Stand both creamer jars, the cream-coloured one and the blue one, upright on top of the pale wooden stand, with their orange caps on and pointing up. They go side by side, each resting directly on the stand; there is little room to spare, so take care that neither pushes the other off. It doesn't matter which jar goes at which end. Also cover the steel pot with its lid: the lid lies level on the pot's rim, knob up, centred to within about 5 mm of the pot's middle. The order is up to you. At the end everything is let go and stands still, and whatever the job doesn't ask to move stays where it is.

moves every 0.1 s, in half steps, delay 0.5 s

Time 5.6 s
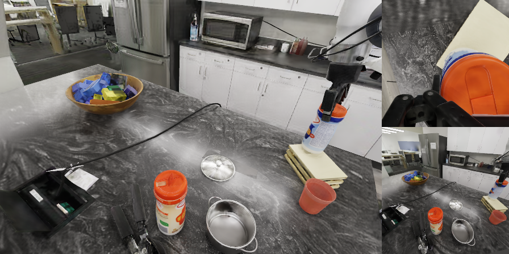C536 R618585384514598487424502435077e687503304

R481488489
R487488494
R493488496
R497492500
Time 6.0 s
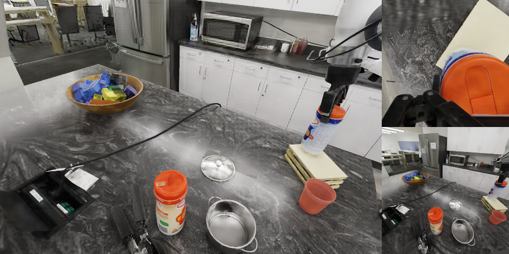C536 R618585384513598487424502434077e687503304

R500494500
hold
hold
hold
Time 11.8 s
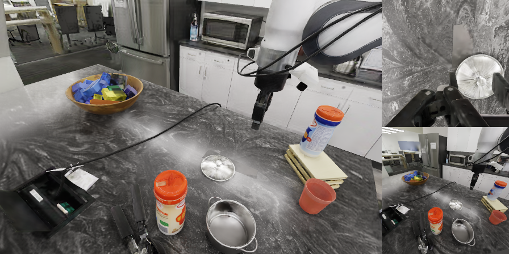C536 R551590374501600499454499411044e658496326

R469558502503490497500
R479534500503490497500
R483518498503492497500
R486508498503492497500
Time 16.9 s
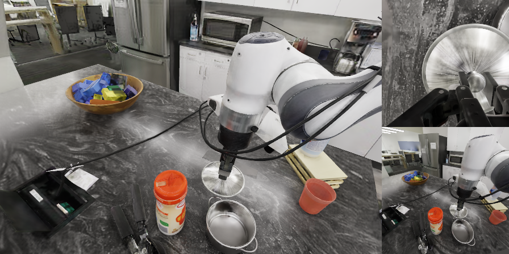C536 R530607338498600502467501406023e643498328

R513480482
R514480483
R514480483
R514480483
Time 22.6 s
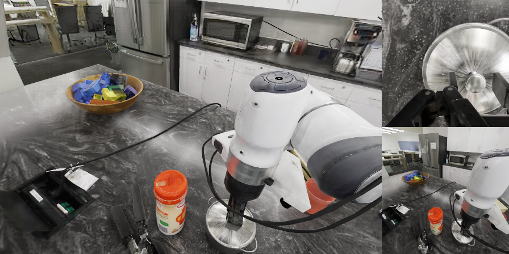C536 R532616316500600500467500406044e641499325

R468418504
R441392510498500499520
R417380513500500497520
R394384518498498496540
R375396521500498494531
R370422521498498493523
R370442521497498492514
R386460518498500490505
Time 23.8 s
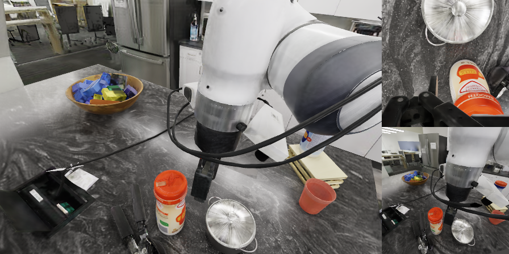C536 R510588320496600501467499406089e631502328

R480492504500502494500
R490496505501502493500
R496498505502502494500
R498498506502502494500
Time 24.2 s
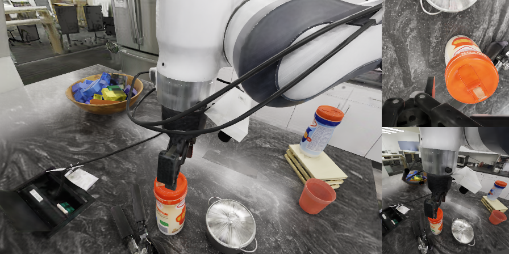C536 R498584322498600500468499405088e620507331

R499500504
R499500504
R497500503
hold
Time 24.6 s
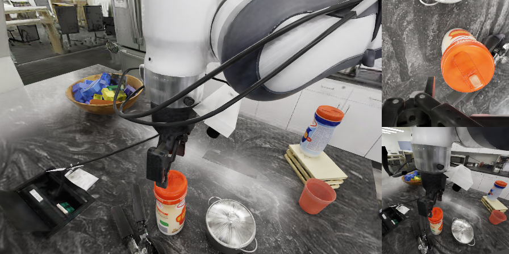C536 R496583322498600499468498405088e617510331

hold
hold
hold
hold
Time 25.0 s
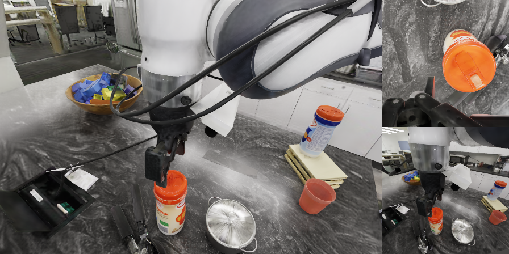C536 R496583322500600500467500406088e616511331

hold
R500516500
R496532499
R496562499
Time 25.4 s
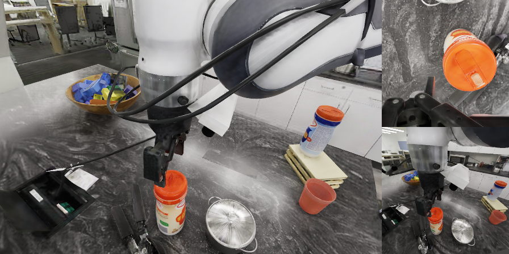C536 R495583322501600500467500406088e615511332

R496588499
R496596499
R496592499
R498572499
R500552500500500506500
R500530500499500507500
R500514500499500507500
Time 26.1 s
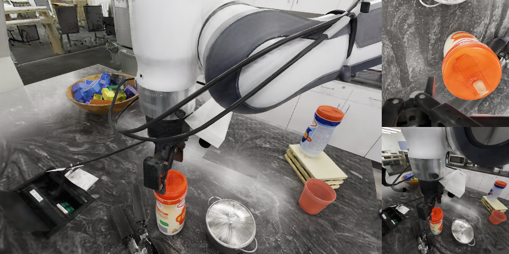C536 R495592322503600500467501406088e613513332

R500506500499500507472
R500504500500500506472
R500504500500500506475
R500506500500500506484
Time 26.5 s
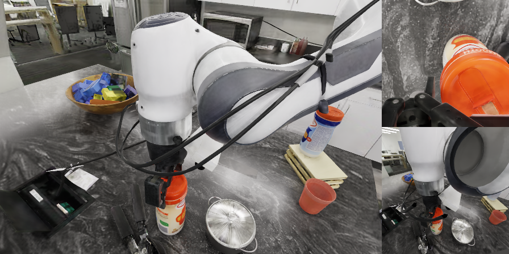C536 R495601322503600500467501406088e612514332

R502490501500500506484
R504474501500500503484
R503436500
R504398501
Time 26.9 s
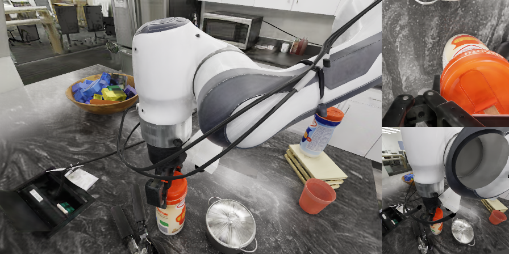C536 R495602322503600500467501406076e612514332

R516366503
R530348505498502499490
R563354513497506500490
R592366517496510499490
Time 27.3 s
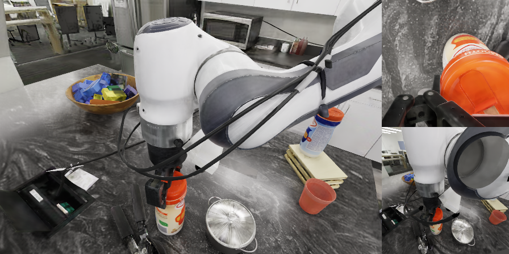C536 R494601322501600500467500406076e613513332

R630390531494516498490
R662410543495520496490
R688432550495524496490
R702448552497526497490
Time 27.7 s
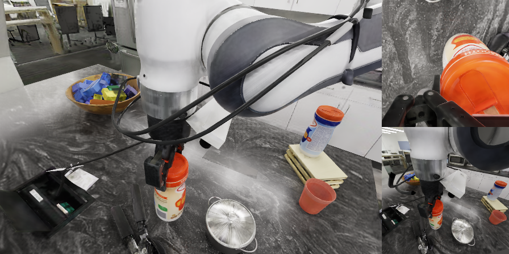C536 R496583324499600502465501406076e618509331

R709460550498528499490
R713470548498530499490
R713478545497532500490
R710484543497532500490
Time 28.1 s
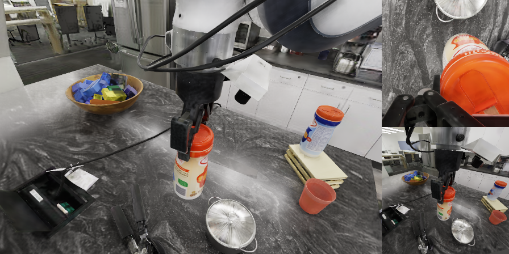C536 R511568330499600501457500410076e633502329

R707492540497532500490
R704496540497534503490
R700504539497534503490
R697508536497532503490
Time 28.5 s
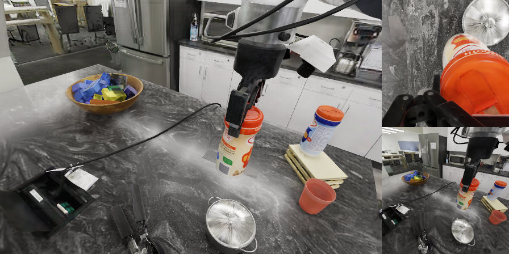C536 R538562339501600501444501417076e657497323

R694516537497530503490
R691520537499530504490
R683532537502526504490
R676542539503524503490
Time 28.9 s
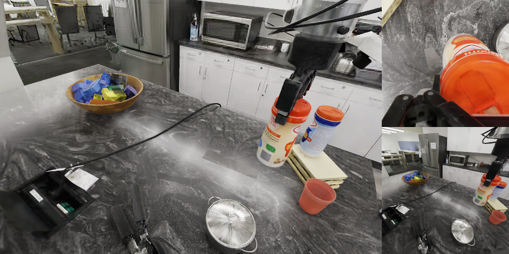C536 R566561348502600501431502427076e680499315

R654558534503518503490
R632572528503514503490
R598576519503508503490
R569578512503506503490
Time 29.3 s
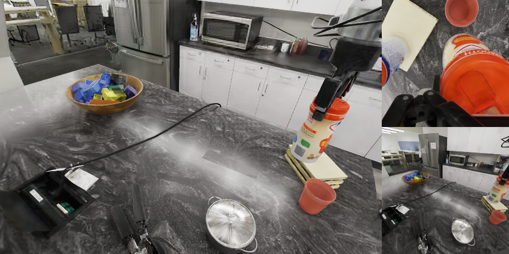C536 R592565356501600498420500439076e699507306

R539560510505502504490
R519544511507500504490
R508520512507498504490
R502504513507496504490
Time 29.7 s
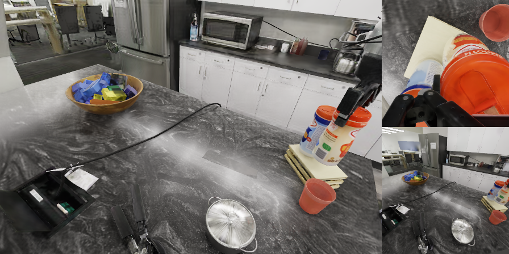C536 R613575360501600497414500448076e711518298

R501492514507498504490
R501488514506498502490
R501486514506498502490
R502486513506498502490
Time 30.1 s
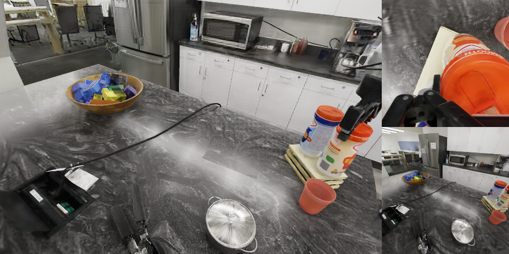C536 R617585360502600497413500450076e715523294

R502486513506498502490
R502488507
R502492504
R499494502
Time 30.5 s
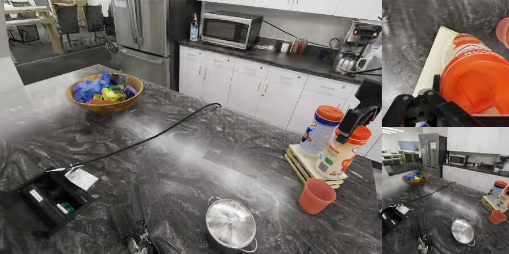C536 R617586360501600498414500450076e715524293

hold
hold
hold
hold
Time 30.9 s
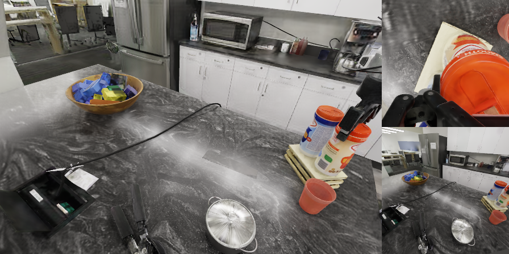C536 R618584362499600500414499449076e715525292

hold
R496504505
R492510512
R492512512
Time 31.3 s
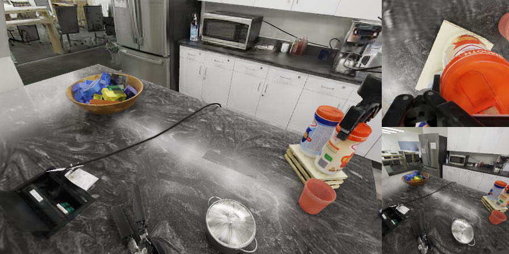C536 R618584362500600501414500449076e715525291

R492514512
R498514509
R502512504
R503510503
R503508503
R503508503497500500514
R503508503497500500512
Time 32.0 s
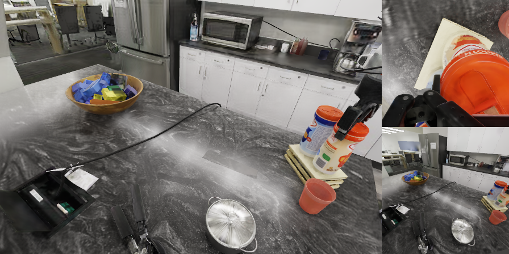C536 R617585363500600501414500449076e714524291

R503508503497500500512
R502508501497500500505
R500508500
R500508500
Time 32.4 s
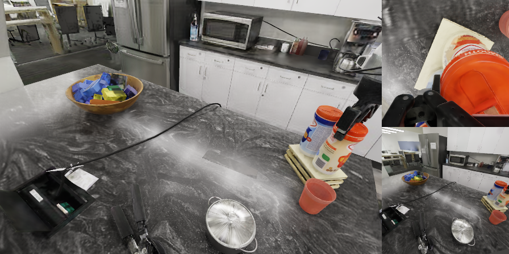C536 R617585363500600501414500449076e714523291

R498506499
R498504499
hold
hold
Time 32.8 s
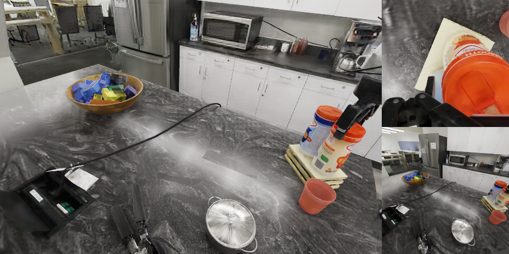C536 R617585363500600500414500449088e713523292

hold
hold
R498484499
R498466499
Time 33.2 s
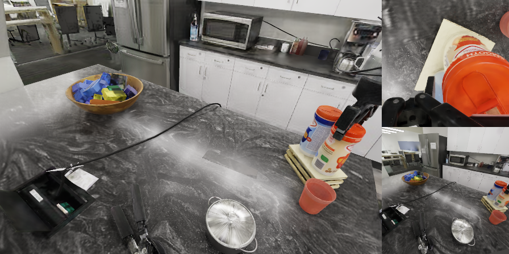C536 R617586363500600499414500449088e713523292

R498428499
R500394497
R505378494
R505378491
R505402488497498495500
R502426486495498493500
R500454484494498492500
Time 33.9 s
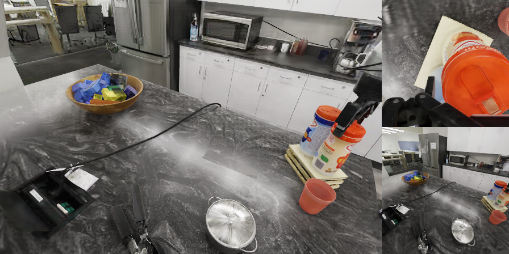C536 R616581364498600501414499449088e713523292

R500472484494498492500
R500484484495498493500
R502488483495498493500
R503488481495498493500
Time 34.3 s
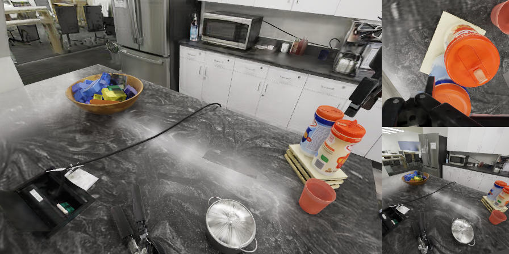C536 R617566365497600502414498449088e712522293

R503486481497498495500
R500488484
R498492487
R497496492
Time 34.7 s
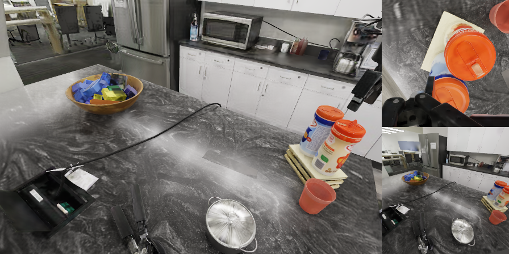C536 R617564366498600501414499449088e711520294

R498500496
hold
hold
hold
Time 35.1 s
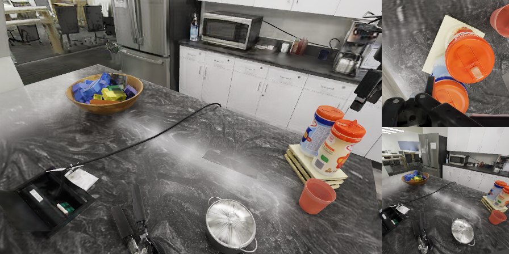C536 R617563364500600501414500448088e711519294

hold
hold
hold
hold
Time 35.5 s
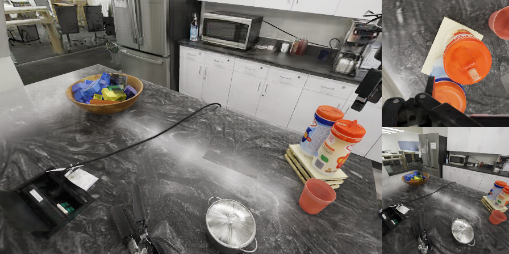C536 R617562363500600500415500448088e711519294

hold
hold
hold
hold
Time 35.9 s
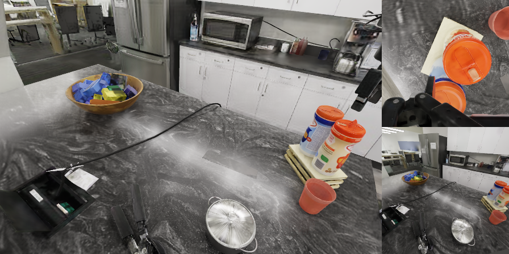C536 R617562363500600500415500448088e710519294

hold
hold
hold
hold
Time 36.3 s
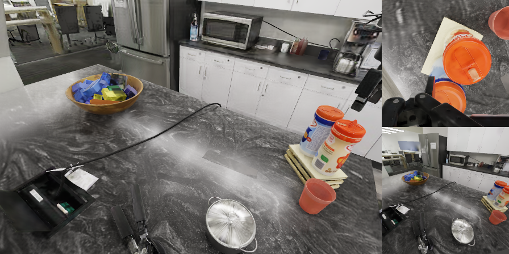C536 R617562363500600500414500448088e710519294

done
